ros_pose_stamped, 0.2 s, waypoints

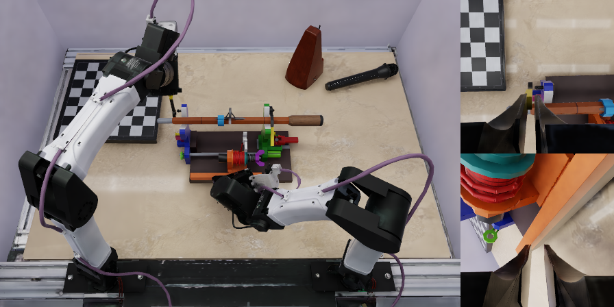R 242 24 48, 77 22 -60, -52 -33 -79, 14. L 414 145 238, 68 0 -73, -1 -100 -1, 7. Camera -165 -13 957, 48 1 -88, 0 -100 -1
right_pose: {position: {x: 0.2419, y: 0.0245, z: 0.0482}, orientation: {x: -0.758, y: 0.474, z: -0.303, w: 0.332}}
right_gripper: {position: 0.0145}
left_pose: {position: {x: 0.4137, y: 0.1449, z: 0.2376}, orientation: {x: -0.930, y: 0.006, z: -0.368, w: 0.001}}
left_gripper: {position: 0.0072}

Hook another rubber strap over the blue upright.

right_pose: {position: {x: 0.2427, y: 0.0227, z: 0.0477}, orientation: {x: -0.757, y: 0.475, z: -0.303, w: 0.331}}
right_gripper: {position: 0.0140}
left_pose: {position: {x: 0.4121, y: 0.1468, z: 0.2434}, orientation: {x: -0.925, y: 0.006, z: -0.381, w: 0.002}}
left_gripper: {position: 0.0000}
